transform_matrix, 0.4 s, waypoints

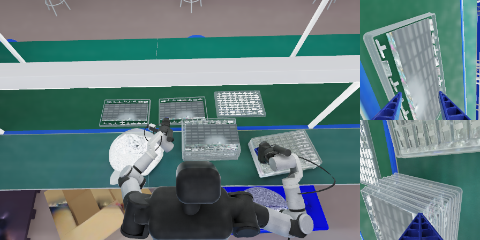R 368 -421 200, 57 6 -82, -82 5 -57, 0. L 627 134 125, 83 3 -55, 55 -15 82, 46. Camera -106 25 1378, 51 1 -86, -1 -100 -2
right matrix: -0.004 -0.821 0.571 0.368 -0.997 0.047 0.060 -0.421 -0.076 -0.569 -0.819 0.200; gripper: 0.000
left matrix: 0.060 0.551 0.832 0.627 0.988 -0.154 0.030 0.134 0.145 0.820 -0.553 0.125; gripper: 0.046

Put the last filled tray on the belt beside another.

right matrix: -0.004 -0.821 0.570 0.368 -0.997 0.047 0.060 -0.421 -0.077 -0.569 -0.819 0.200
left matrix: 0.169 0.390 0.905 0.542 0.973 -0.214 -0.089 0.143 0.159 0.896 -0.415 0.180
